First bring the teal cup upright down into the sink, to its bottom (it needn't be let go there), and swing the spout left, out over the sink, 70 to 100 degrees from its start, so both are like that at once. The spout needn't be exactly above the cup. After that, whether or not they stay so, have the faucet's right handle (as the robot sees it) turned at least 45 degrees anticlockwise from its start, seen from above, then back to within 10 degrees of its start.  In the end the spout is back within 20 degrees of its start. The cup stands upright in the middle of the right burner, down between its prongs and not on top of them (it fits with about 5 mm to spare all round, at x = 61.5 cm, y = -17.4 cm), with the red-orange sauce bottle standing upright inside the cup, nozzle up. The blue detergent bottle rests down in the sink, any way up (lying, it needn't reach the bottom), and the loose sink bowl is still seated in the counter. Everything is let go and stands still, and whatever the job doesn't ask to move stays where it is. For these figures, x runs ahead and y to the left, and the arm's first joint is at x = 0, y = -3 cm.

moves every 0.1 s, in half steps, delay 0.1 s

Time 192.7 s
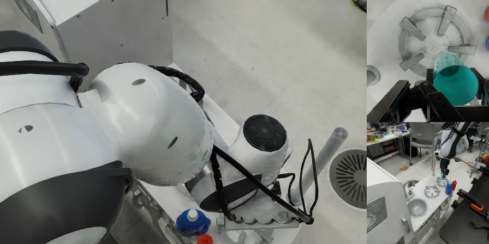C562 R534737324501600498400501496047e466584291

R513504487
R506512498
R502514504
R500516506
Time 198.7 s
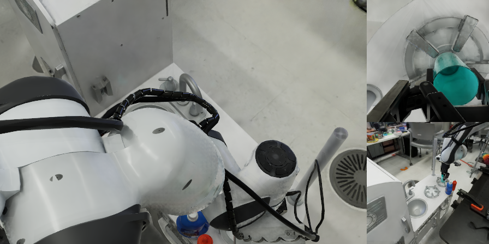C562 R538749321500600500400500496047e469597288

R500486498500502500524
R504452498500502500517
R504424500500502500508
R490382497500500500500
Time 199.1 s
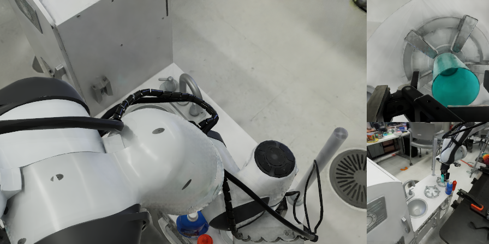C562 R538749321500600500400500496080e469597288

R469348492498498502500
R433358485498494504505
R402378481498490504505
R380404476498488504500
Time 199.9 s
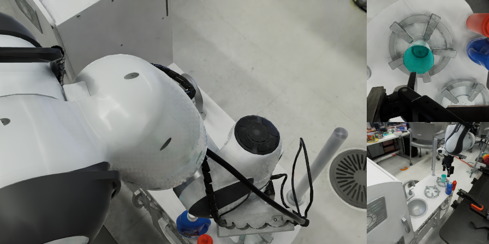C562 R526730321499600499401499489085e465574288

R413464482502488498500
R437462486502492498500
R449460488502492498500
R457460487502492498500
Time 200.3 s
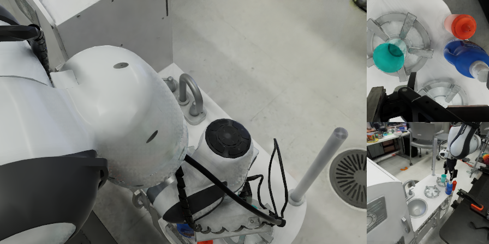C562 R515730320499600499401499485085e463570289

R459462487502492498500
R461464487502494496500
R465466488502494496500
R467466488502494496500
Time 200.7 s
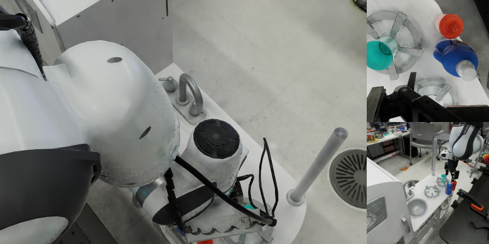C562 R511730320499600499402498483085e462568289

R469466488502494498500
R471464488502494498500
R475464488502494496500
R481464489502496496500
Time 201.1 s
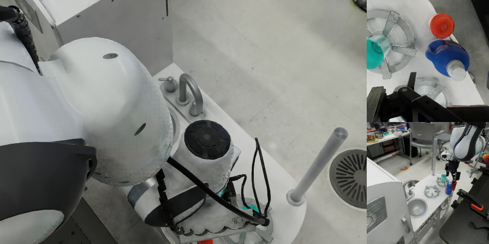C562 R508730319498600499402498481085e461567290

R485466491
R487466491
R489466491
R491466491
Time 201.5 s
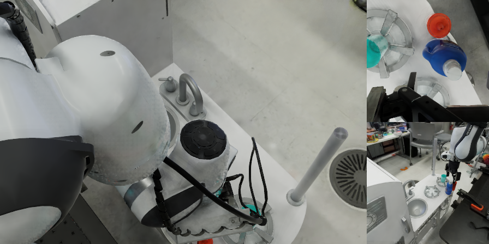C562 R507729319499600499402499480085e461566290

R489470491
R487480491
R489490493
R492498497
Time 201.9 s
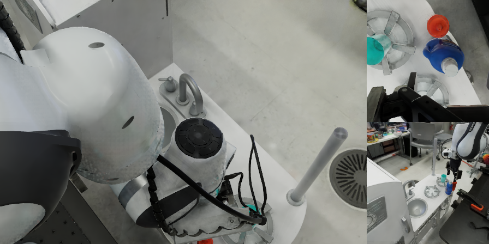C562 R506725318500600499402500480085e459563289

R498504498
R502506502
R504506502
R504506502
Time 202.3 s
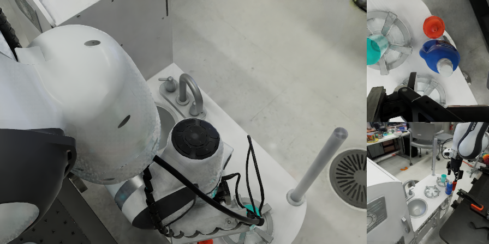C562 R505724318500600499402500479085e459562289

R504506502
R504506504
R504506504
R504506504
R504506504
R504506504
R502506502
R502506502
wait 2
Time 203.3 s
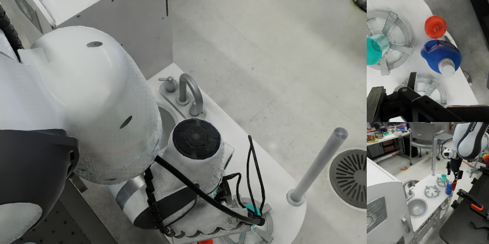C562 R505725318500600499402500479085e459562289

hold
hold
hold
R498520502500500500493
R500540504500500500493
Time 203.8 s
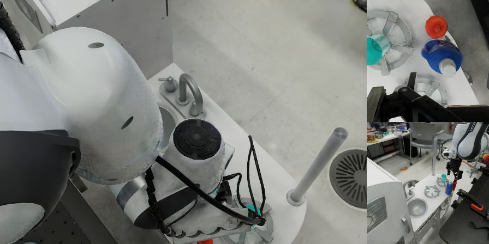C562 R506726318500600499402500479084e460563289

R500554504500500500490
R502562504502500500495
R506552504502500500493
R508542503
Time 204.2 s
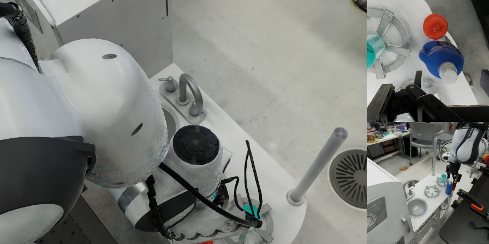C562 R505732318500600499402500479073e461568290

R508524503500500500460
R508512503500500498460
R506504502500500498460
R504500500500500500460
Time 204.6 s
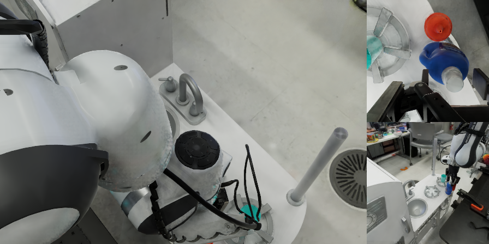C562 R505736319500600500402500479053e463572291

R502500500500500500460
R502500498500500500461
R500500498500500500470
R496506494500502502476
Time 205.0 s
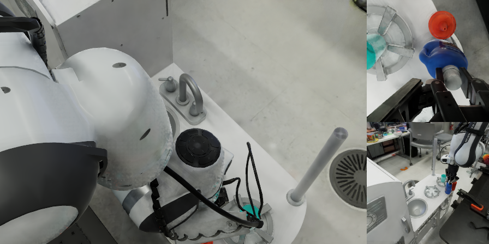C562 R506735320501600500402500479025e462572291

R494506494500502502476
R494506494500502502476
R494506494
R494506494
R494506496
R494506496
R488500497
R482492497
R476482498
R472472500
R472454500
R476436502
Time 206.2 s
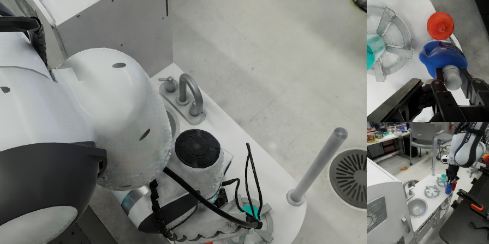C562 R506735319500600500402500479024e462572291

R482408505
R488386507
R474374536
R459370565
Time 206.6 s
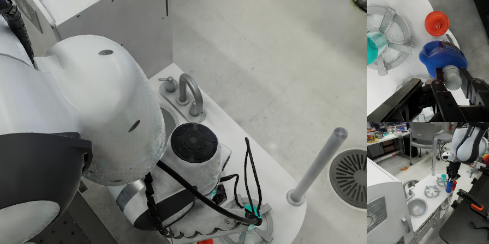C562 R505728320501600500402501479024e460565291

R448404584
R442438592
R442472588
R456486563
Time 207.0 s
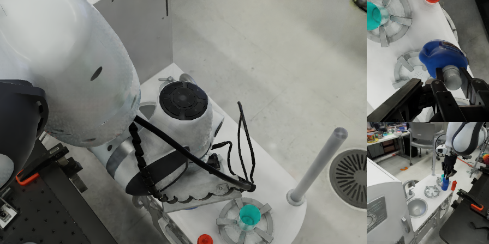C562 R501717330501600501402501478024e454557293

R464494563
R473500568
R474508580
R479506570
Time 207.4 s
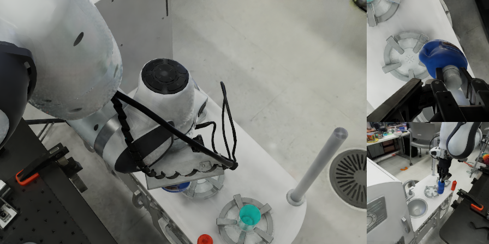C562 R494717341500600501403500478024e450557299

R479510576
R477510578
R476512586
R481508572
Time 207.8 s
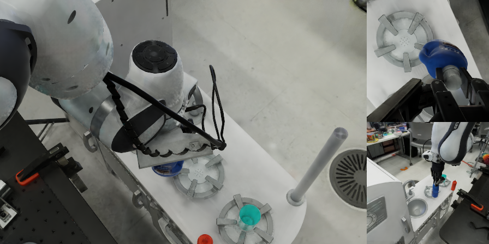C562 R489720353500600501402500478024e447561305

R479510576
R480510580
R478512588
R483508573
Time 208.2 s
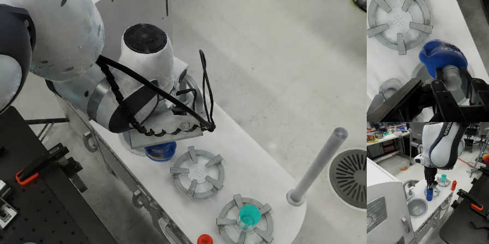C562 R485723364500600501403500478024e445565311

R481512576
R479518578
R478522586
R483518571
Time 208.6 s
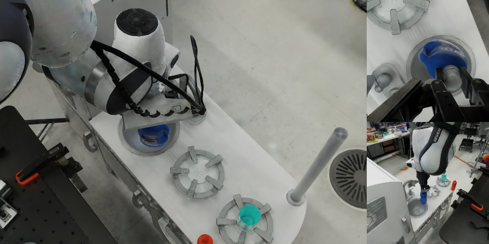C562 R481726375500600501403500478024e442571316

R488536559
R493554549
R497566540
R500554534
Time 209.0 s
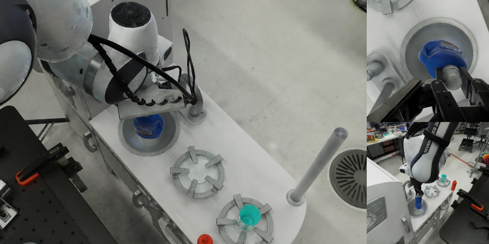C562 R477732383499600501403499478024e440578320

R504550526
R508540522
R509534517
R509526515
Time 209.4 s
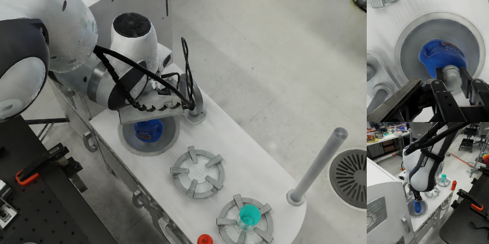C562 R477742384499600501402499478024e440587322

R507520514
R505512514
R505508514
R505506514
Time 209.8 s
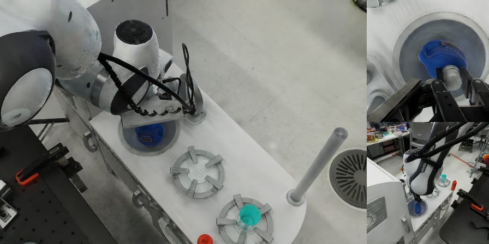C562 R477746385499600500402499478024e441592323

R505508512
R503508512
R503504512
R505500512
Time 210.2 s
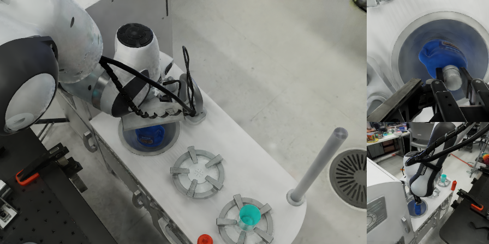C562 R477749385499600501402499478024e441594323

R505500508
R504498506
R504498504
R504498504
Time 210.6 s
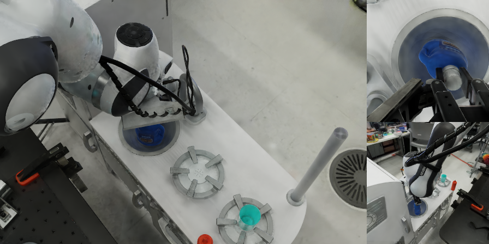C562 R477749386499600501402499478024e440595323

R504498504
R504498504
R504498502
R504498502
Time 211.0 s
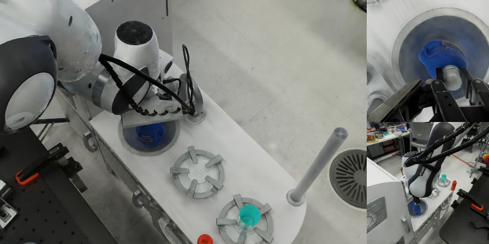C562 R477749386499600500402499480024e440595323

hold
hold
hold
hold
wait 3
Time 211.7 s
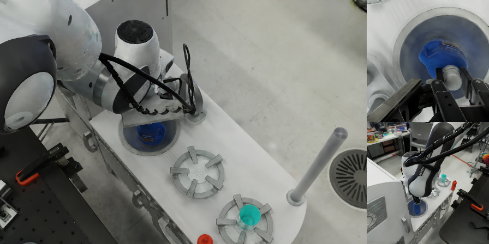C562 R478749386500600500402500480024e440595324

R496498500
R496498500
R496496500500498500537
R496494500500498500537
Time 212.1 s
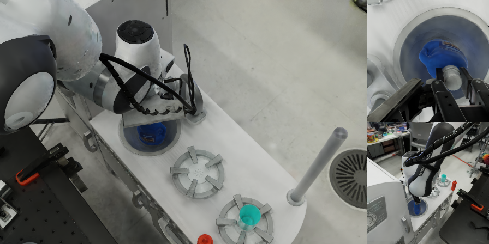C562 R478749386500600500402500480024e440595324

R496488500500498500536
R496482500500498500528
R496454498500498500528
R496426498500498500519
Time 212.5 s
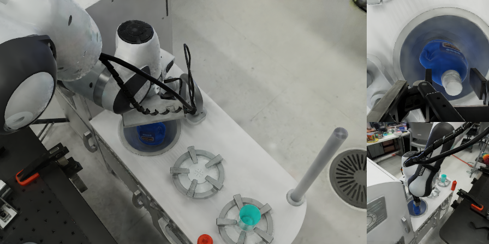C562 R478749386500600500402500480050e440595324

R506416470498502500517
R512416439494504500508
R514426415492508503506
R515444399492510503500
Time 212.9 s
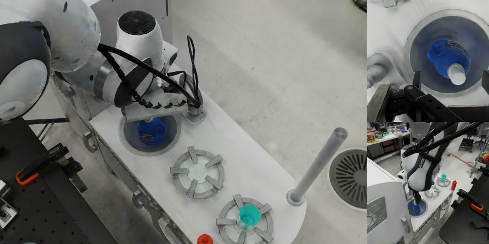C562 R482741385502600500402502481076e440588323

R514458393494512504500
R514466391494512502500
R506472417498508502500
R509472423498508502500
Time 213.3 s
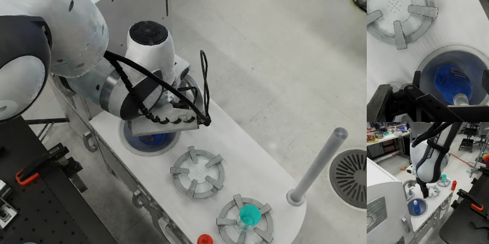C562 R487738371501600495401500487076e443581319

R511472423500508502500
R516472415500508500500
R511472429
R511472427500506500505
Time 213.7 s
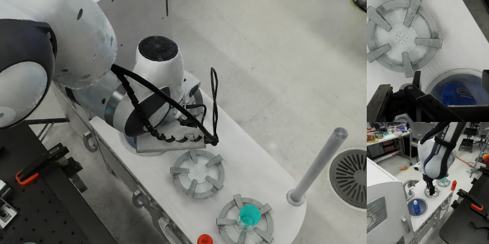C562 R491737361501600492400500491076e445579316

R513472423500506502505
R516472415498506502500
R511474431
R513474429500504500500
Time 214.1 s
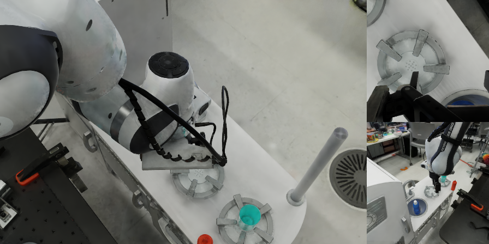C562 R496736348500599489400500497081e448576313

R515474427500506500500
R516472419500506500500
R509474435
R511474433502504502500
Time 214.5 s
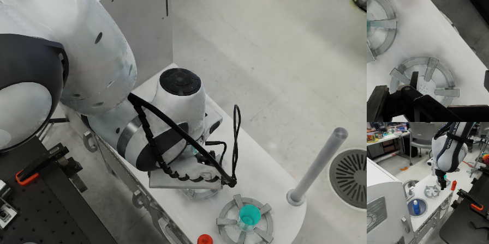C562 R500735337500599487400501502081e450574310

R515474429502506502500
R518474418500506502500
R511474435
R511476433502504502506
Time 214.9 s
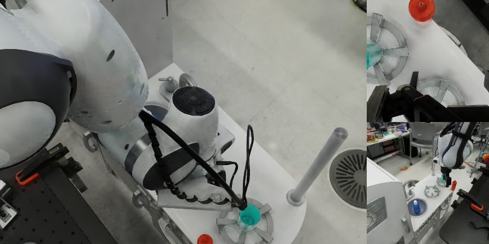C562 R505735326500599485400500506081e453573306

R511476435502506502506
R511476435500506500500
R510476441
R501476464e510472469
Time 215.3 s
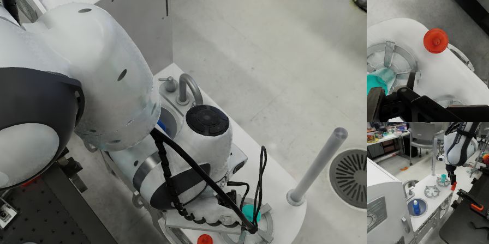C562 R509734315499598483401501511087e456572302

R496478472504500502500
R496478476504500502500
R496478476
R494480478502500502500
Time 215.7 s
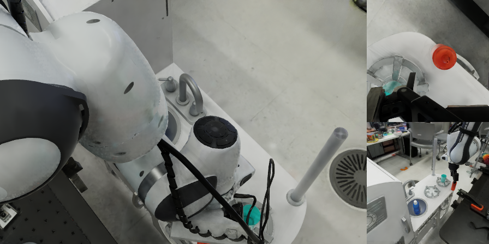C562 R511734310498598482401501513087e457572300

R493480480
R491480483
R493480482
R493478480
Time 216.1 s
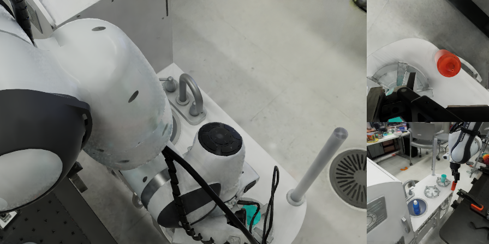C562 R513734307498598482401501515087e459572298

R493478482502496502500
R491478487
R487480493
R486480495
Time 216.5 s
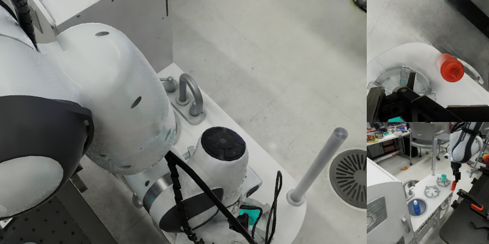C562 R514733305498598482401501516087e459571297

R486480497
R488482499
R492486501
R494492502
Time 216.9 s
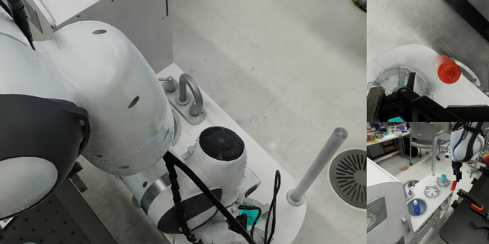C562 R513732304498598481401500514087e459570297

R498498502
R500504504
R502506502
R502506502
